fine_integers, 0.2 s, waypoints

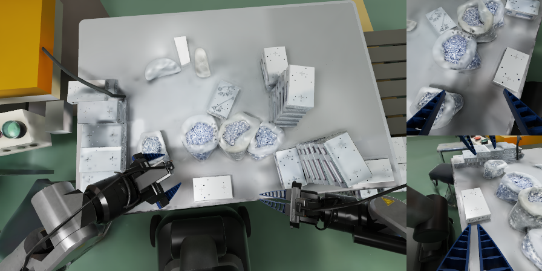R 172 -207 123, 20 84 -50, 97 -23 0, 10. L 279 71 151, 29 -58 -76, -90 -44 -1, 94. Camera 267 -23 754, 18 -3 -98, -9 -100 1
17179,-20711,12318,-17903,-14271,-10355,1020,27932,7142,15136,22450,-14086,8317,9439

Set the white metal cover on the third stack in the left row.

17179,-20711,12318,-17899,-14274,-10343,932,26278,4310,13885,21752,-15225,7668,9442
